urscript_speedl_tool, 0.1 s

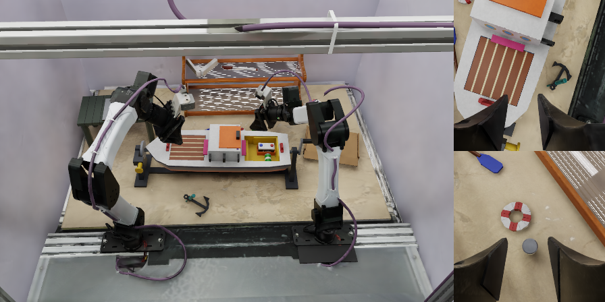R 108 1097 1110, -80 43 41, 46 0 89, 52. L -151 913 861, 68 70 22, 31 -1 -95, 36. Camera 1172, 0 75 66, 100 0 0

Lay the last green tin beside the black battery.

speedl(in_tool([-0.045, 0.002, 0.018, 0.00, 0.00, 0.00]), a=5) # right
rq_move(102) # right
speedl(in_tool([0.000, 0.000, 0.000, 0.00, 0.00, 0.00]), a=5) # left
rq_move(149) # left
